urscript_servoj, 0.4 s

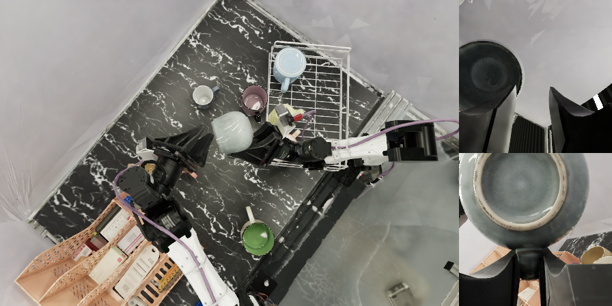R joints 40 88 34 81 12 41, 336 -31 299, 79 42 44, 61 -45 -65, 17. L joints -17 111 115 -27 57 -104, 413 2 386, 22 -95 -21, 58 -5 81, 32. Camera 278 68 1057, 9 -10 -99, -78 -62 0
servoj([0.6951, 1.5301, 0.5914, 1.4094, 0.2027, 0.7221]) # right
rq_move(208) # right
servoj([-0.3003, 1.9453, 2.0130, -0.4773, 1.0015, -1.8086]) # left
rq_move(165) # left

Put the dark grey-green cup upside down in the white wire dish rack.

servoj([0.5036, 1.1491, 0.5532, 0.8073, 0.0012, 0.6672]) # right
rq_move(253) # right
servoj([-0.3224, 2.0298, 2.1327, -0.6165, 0.8481, -1.4283]) # left
rq_move(166) # left
